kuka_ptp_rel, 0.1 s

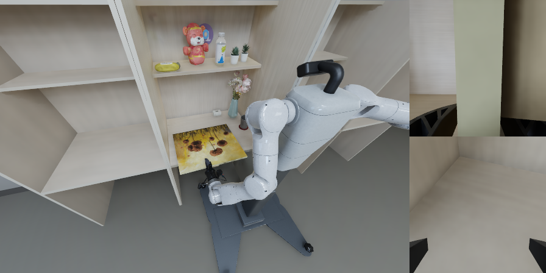R joints 12 29 -36 -111 59 13 23, 358 -413 204, 74 31 -60, 37 -93 -1, 89. L joints 124 -86 -118 -60 99 -26 65, 207 382 8, 100 3 0, 0 0 -100, 42. Camera -359 535 821, 70 -18 -69, -25 -97 0

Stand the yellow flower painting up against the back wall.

L: PTP_REL {A1 0.04, A2 -0.05, A3 0.00, A4 -0.19, A5 -0.02, A6 0.00, A7 -0.11}
L: GRIP(43.5)
